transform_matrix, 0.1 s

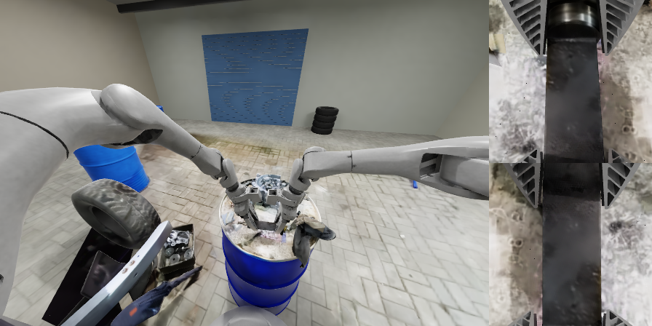R 472 -131 66, 2 17 -99, 99 -15 0, 45. L 489 -30 63, -7 -42 -91, -99 17 0, 43. Base. Camera 52 23 669, 86 0 -51, 0 -100 0
right matrix: 0.148 0.989 0.024 0.472 0.974 -0.150 0.169 -0.131 0.171 -0.001 -0.985 0.066; gripper: 0.045
left matrix: -0.151 -0.986 -0.070 0.489 -0.893 0.167 -0.418 -0.030 0.424 0.000 -0.906 0.063; gripper: 0.043
base: 0.000 0.000 0.000

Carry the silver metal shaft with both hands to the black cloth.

right matrix: 0.132 0.991 0.018 0.471 0.976 -0.133 0.171 -0.132 0.172 -0.005 -0.985 0.067; gripper: 0.035
left matrix: -0.118 -0.991 -0.056 0.485 -0.900 0.131 -0.416 -0.029 0.419 0.001 -0.908 0.064; gripper: 0.033
